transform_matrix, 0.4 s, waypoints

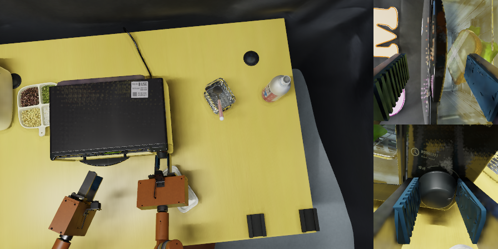R 437 20 74, 91 21 -34, 31 -92 24, 32. L 341 192 210, 97 -16 -20, -21 -7 -97, 51. Camera 427 -65 1100, 14 3 -99, 20 -98 0
right matrix: 0.266 0.305 0.914 0.437 0.325 -0.921 0.213 0.020 0.907 0.241 -0.344 0.074; gripper: 0.032
left matrix: -0.145 -0.215 0.966 0.341 -0.984 -0.069 -0.163 0.192 0.101 -0.974 -0.201 0.210; gripper: 0.051

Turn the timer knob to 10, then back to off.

right matrix: 0.184 0.265 0.946 0.436 0.595 -0.796 0.108 0.024 0.782 0.544 -0.304 0.074; gripper: 0.053
left matrix: -0.145 -0.215 0.966 0.341 -0.984 -0.069 -0.163 0.192 0.102 -0.974 -0.201 0.210; gripper: 0.050
